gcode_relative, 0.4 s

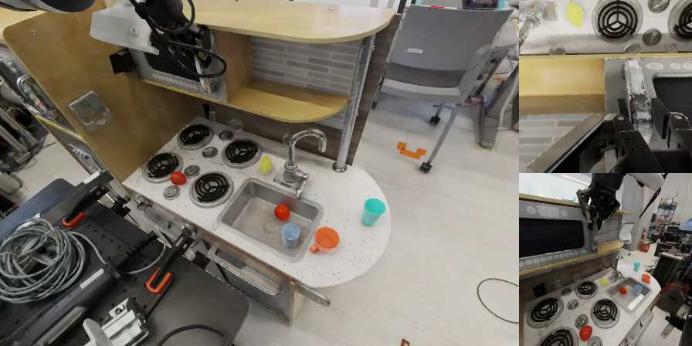R 650 39 358, 43 2 -90, -5 100 0, 29. Camera 287 -381 602, 50 41 -76, 55 -83 -9

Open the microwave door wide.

G91 G1 X-7.7 Y0.9 Z-0.4 A0.2 B0.6 C-1.3 S0.0
